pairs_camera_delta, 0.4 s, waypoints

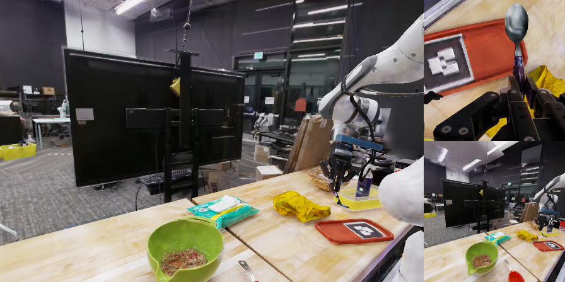R 449 170 746, -29 94 -20, -96 -27 11, 14. Camera 419, 3 -98 -18

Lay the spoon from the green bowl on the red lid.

position x=+50 y=+9 z=-28 rotation rx=-10.2 ry=+33.0 rz=+1.2 grip=-14
